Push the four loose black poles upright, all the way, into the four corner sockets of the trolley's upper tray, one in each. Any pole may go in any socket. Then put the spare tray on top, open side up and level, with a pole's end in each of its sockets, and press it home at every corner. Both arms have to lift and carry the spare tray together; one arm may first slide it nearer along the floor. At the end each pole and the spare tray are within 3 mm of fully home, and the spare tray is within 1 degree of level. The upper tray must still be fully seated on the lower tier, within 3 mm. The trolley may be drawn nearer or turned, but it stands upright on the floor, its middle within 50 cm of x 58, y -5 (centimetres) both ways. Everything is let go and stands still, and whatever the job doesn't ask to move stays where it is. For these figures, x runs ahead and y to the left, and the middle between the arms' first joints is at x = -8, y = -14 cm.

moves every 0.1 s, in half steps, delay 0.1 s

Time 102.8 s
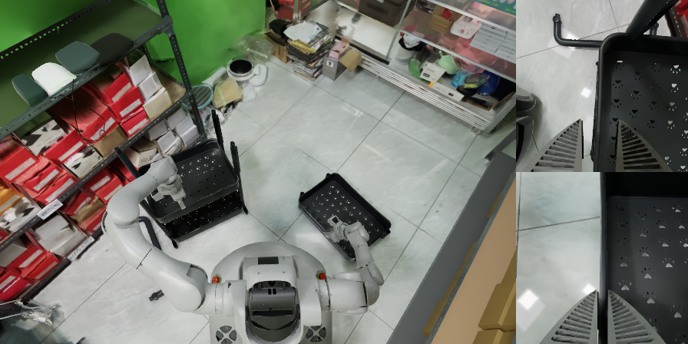C559 R586930400475592532577499563011e587804306 L399831404497600501451497587046e401694335

R428496488502464499490
R426492495504464501490
R426490495504464501490
R428492494502466499490
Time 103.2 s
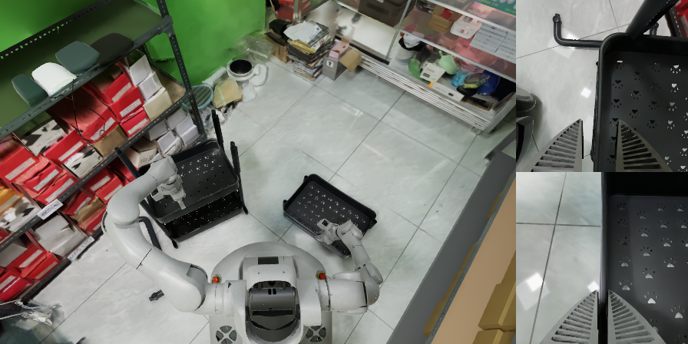C559 R572930395469592525560499580011e586804305 L399831404497600501451497587046e401694335

R426492495502466499490
R422492496503464501490
R420492495503464501490
R420492495503464501490
